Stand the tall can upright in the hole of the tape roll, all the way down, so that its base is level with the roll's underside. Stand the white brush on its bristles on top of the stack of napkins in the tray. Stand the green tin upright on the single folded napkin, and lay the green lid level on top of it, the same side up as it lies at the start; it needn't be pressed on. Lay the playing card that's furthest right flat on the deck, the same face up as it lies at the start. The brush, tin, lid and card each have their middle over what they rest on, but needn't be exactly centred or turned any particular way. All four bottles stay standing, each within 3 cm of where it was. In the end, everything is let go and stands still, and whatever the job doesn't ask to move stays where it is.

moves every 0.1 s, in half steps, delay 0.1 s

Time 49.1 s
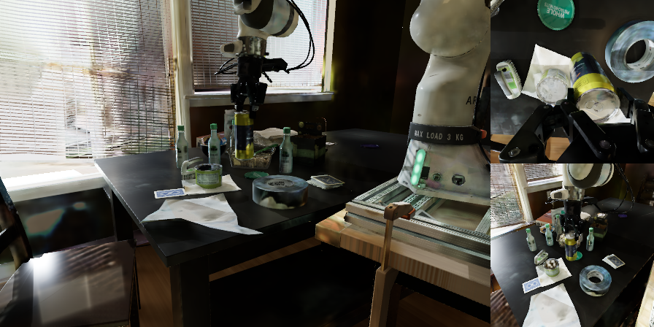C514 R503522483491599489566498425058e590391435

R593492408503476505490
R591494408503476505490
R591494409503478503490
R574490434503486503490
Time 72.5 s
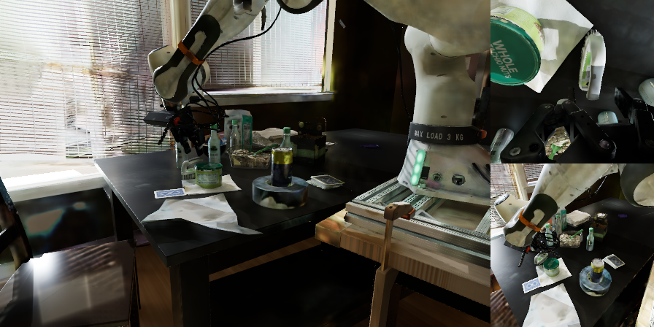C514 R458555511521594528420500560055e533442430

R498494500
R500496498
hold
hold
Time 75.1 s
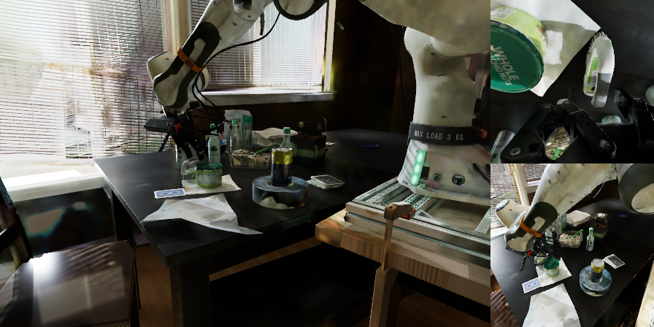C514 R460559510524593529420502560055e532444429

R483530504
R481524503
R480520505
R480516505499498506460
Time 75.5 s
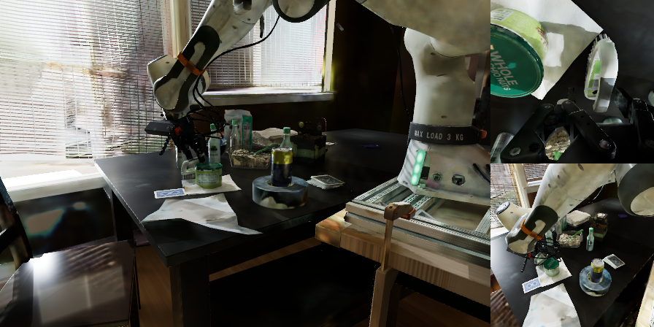C514 R460561510524593529420502560055e532445429

R480514505499498506460
R478514505499498506460
R482514506499498504460
R486510505499498504468
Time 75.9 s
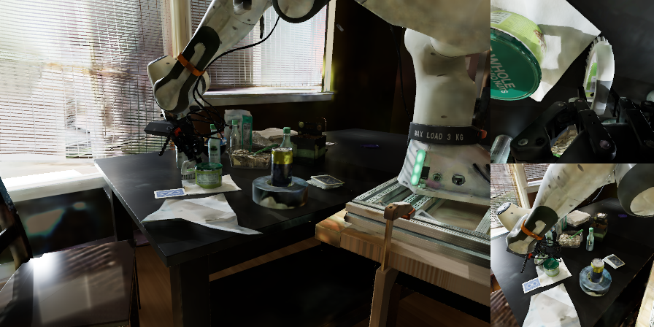C514 R459562510523593529420501560027e532446430

R491508504500500502478
R494506500500500502485
R496504499500500500486
R496504499500500500486
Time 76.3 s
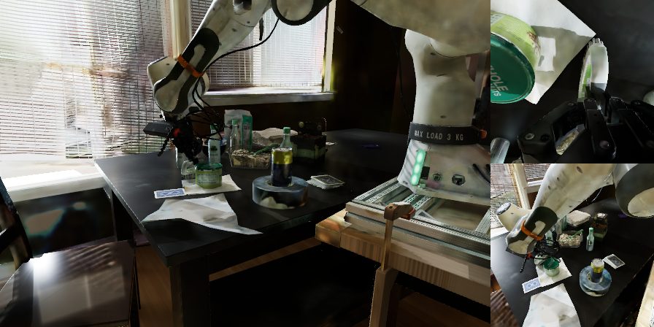C514 R458562511522593529420500560013e532447431

R499504498498500500487
R499504498
R499504498
R499504496
R501504496
R501504496
R501504496
R501504496
R501504496
R501504496
R501504496
R501504496
R501504496
R503474497
R507446498
R516418504
R529394509
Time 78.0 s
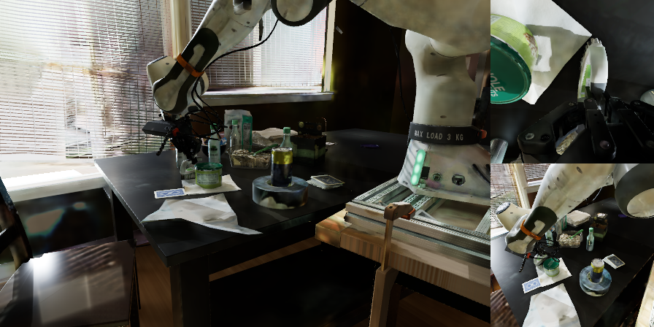C514 R456561511520593529420499560013e532446431

R547382518499496496490
R569382521498494493490
R589394524498488491490
R601406525499484489490
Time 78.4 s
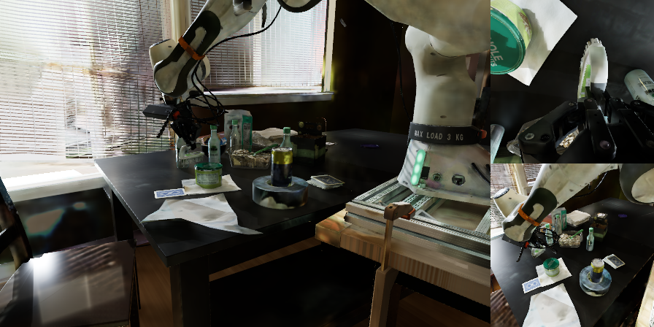C514 R457549516517594530419496558013e535439432

R609422527498480491490
R610432530498478493490
R613444533498478493490
R615452533498478493490
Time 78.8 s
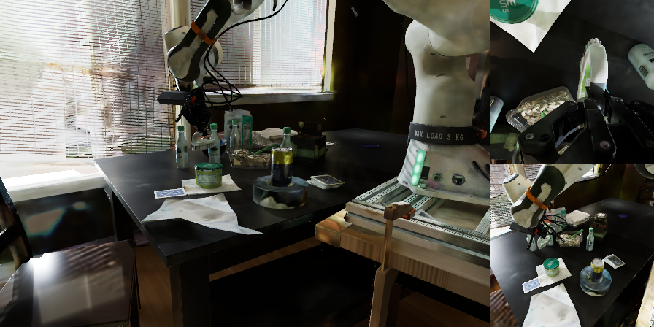C514 R466539524517593531415498552013e539430433

R615456535499478496490
R613458535499478496490
R613458533497478495490
R610458530497478497490
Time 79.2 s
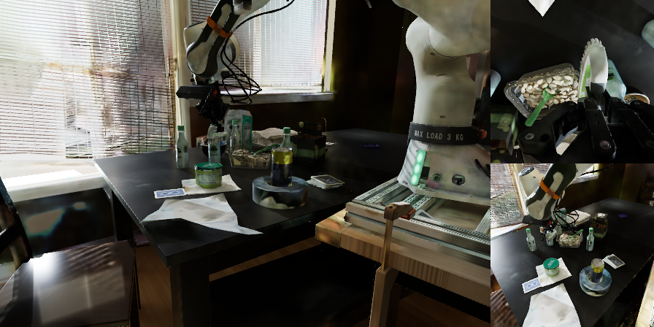C514 R478535533515593534410498544013e544422434

R608458529497478497490
R606458529497478497490
R606456529495476497490
R605456526495476497490
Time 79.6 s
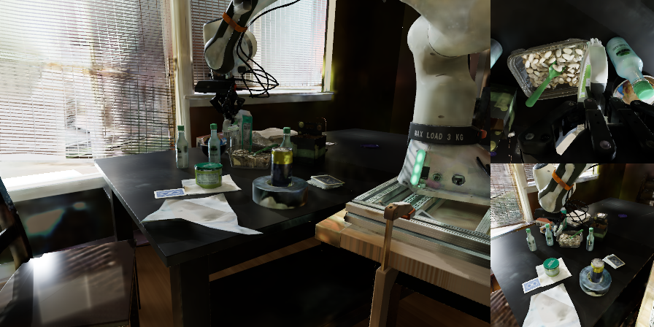C514 R490530542512593535407498536013e550416438

R603454526497476497490
R601454525497476497490
R599456523497476497490
R597456523497476497490
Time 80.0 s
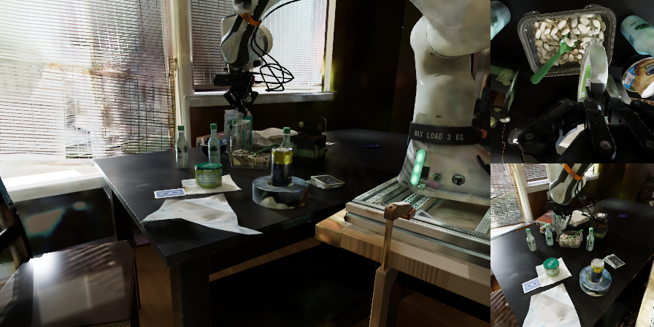C514 R501525551509593536404498527013e557411442

R597456523497476497490
R594456522497476497490
R591458525495476497490
R586462528495474497490
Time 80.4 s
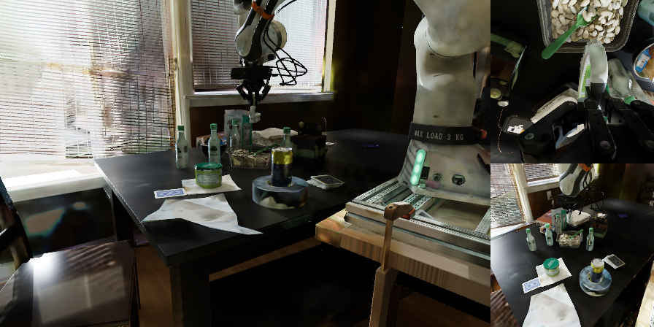C514 R513519560506593537402499519013e563407446

R578468534496474499490
R571474538496474499490
R562480542496474501490
R552484548494474500490
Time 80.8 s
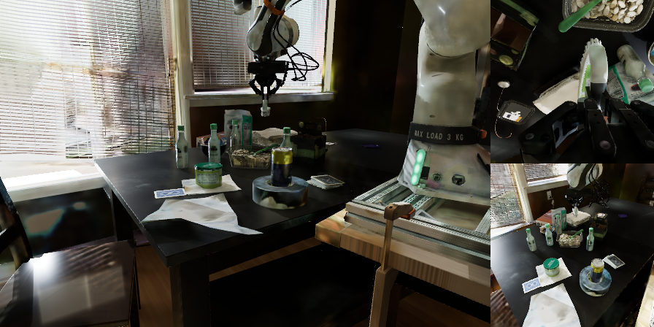C514 R524514570503593538400500509013e569405450

R541488558496474501490
R535490567496474499490
R529498573496476499490
R523506580497478497490
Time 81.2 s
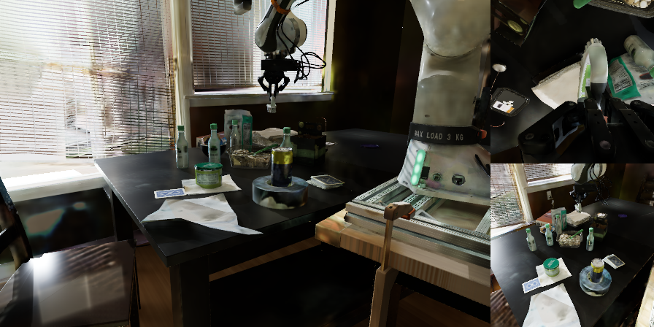C514 R531511580498593537400499498013e573406457

R516514582497478497490
R512518583495478495490
R508522584495478495490
R505522586493478494490
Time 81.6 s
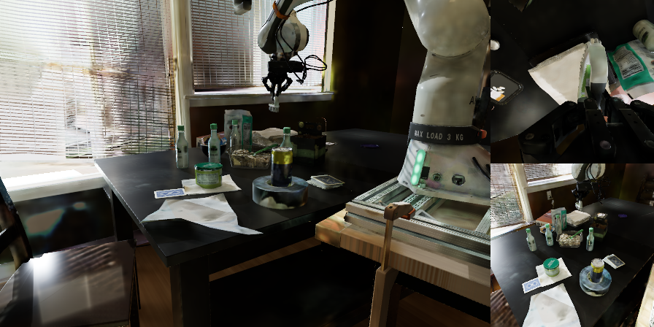C514 R534512594494592538401498489013e574411466

R503524587493478496490
R503526587495478497490
R501532587495478497490
R499538586495478495490
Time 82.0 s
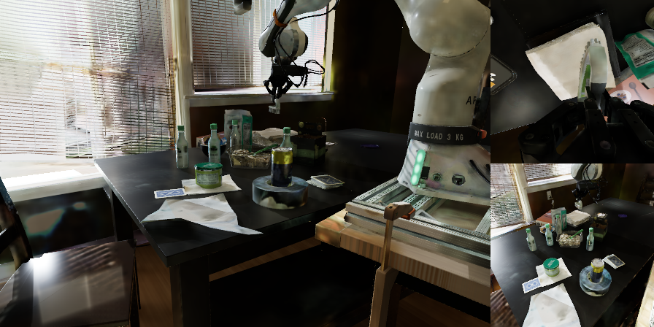C514 R536515608491593537402499480013e574420476

R498548582495476495490
R494558579497474497490
R494566565497480497490
R494566550497486497490
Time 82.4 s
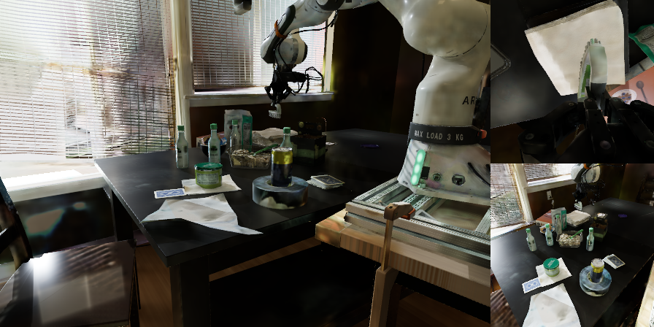C514 R538522620488593535404499471013e576433486

R489558534497490495490
R484546521497492497490
R483536510497492497490
R487528503497492497490
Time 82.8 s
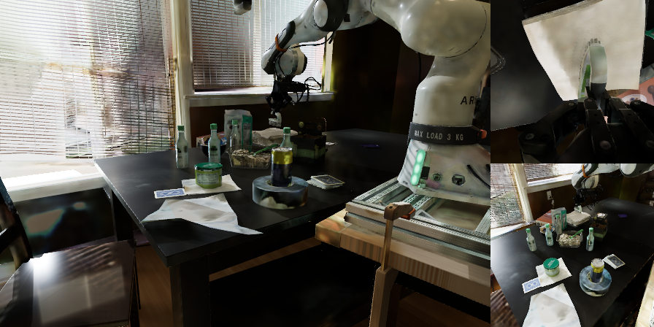C514 R538532626488593535405499469013e577444492

R490520498497492497490
R491516496497494495490
R491510494497494495490
R491510494497494495490
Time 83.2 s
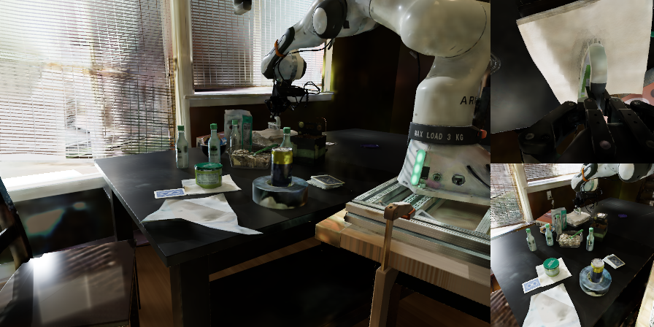C514 R538536627487593535405499469013e577448493

R494512492497494495490
R494514492497494497490
R494510492497494497490
R494504492499494498490
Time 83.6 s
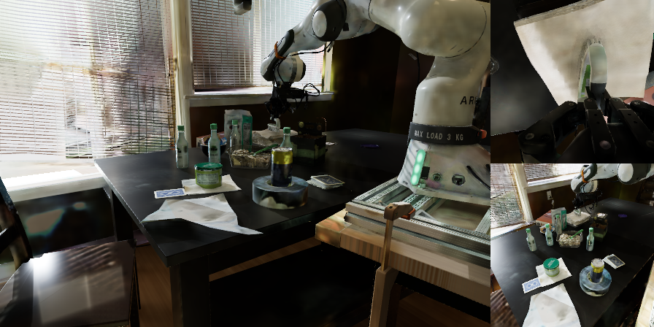C514 R537539627487593535405499469013e577450494

R493498494499494496490
R493496494499494496490
R491494494499494496490
R494496492499494496490
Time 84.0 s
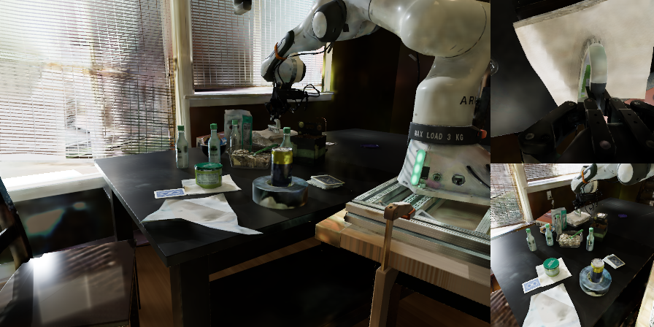C514 R538539627487593535405499469013e577450494

R494498492499494496490
R496498493
R498498493
R501498494
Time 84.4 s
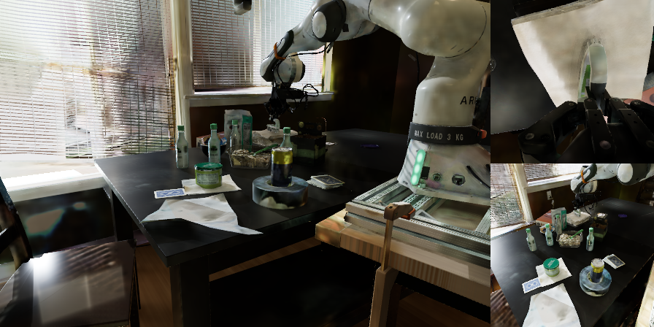C514 R536539627487593534406499466013e577450494

R505498497
R507498498
R506498500
R504498499
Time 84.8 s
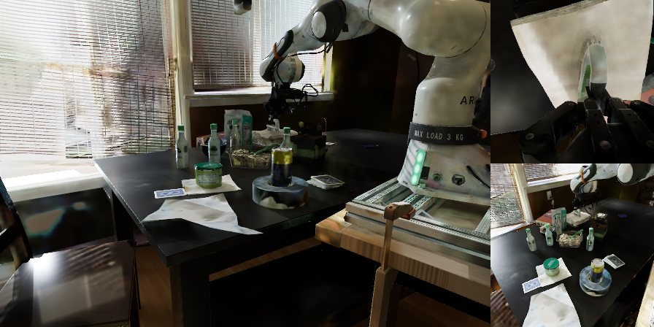C514 R536539626487593534406500466013e577450494

hold
hold
hold
R500498498498502500540
